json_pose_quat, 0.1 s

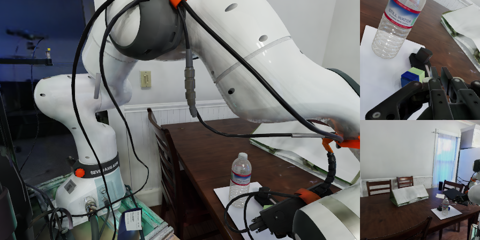R 297 -460 118, 75 59 -31, 66 -58 49, 11. Camera -198 -549 497, 68 67 -30, 70 -71 0
{"arm": {"position": [0.297, -0.460, 0.118], "rotation": [0.038, -0.667, -0.459, -0.586], "gripper": 0.011}}

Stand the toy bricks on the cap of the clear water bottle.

{"arm": {"position": [0.288, -0.449, 0.114], "rotation": [0.039, -0.738, -0.390, -0.550], "gripper": 0.040}}
